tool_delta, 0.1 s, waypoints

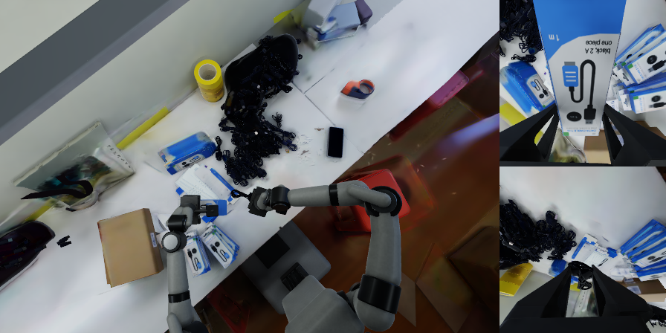R 22 1079 37, -26 95 19, -31 10 -95, 33. L -208 1082 0, 13 98 12, 1 12 -99, 61. Camera 1295, 0 99 15, 100 0 0

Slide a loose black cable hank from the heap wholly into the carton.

R510528471495502475479 L499500501500500500484
